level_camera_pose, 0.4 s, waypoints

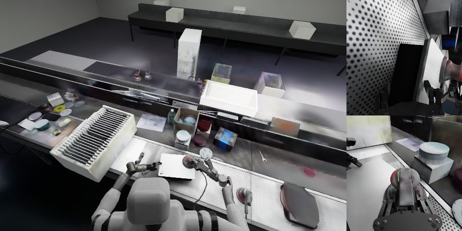R 203 1140 585, -69 25 68, 70 -2 71, 39. L -91 1222 584, 72 58 37, 53 -81 24, 72. Camera 1286, 2 72 70, 100 -3 0
R551785396431525568570498571039 L477805396572558537553419524072

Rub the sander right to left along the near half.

R552785397432525569571497570000 L475812393569564534557423528072
